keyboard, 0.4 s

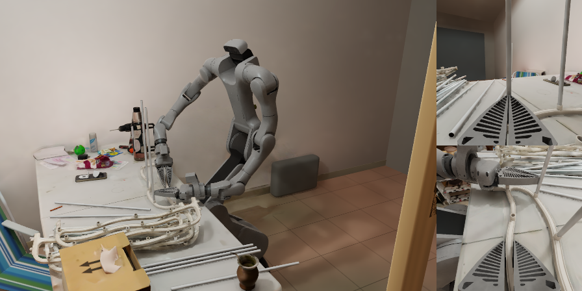R -281 922 1900, 18 71 -68, -96 0 -26, 15. L -303 873 1709, -100 4 -2, -2 0 100, 0. Base. Camera 941, 0 34 94, 100 0 0

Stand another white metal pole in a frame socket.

R> x6 L> z34
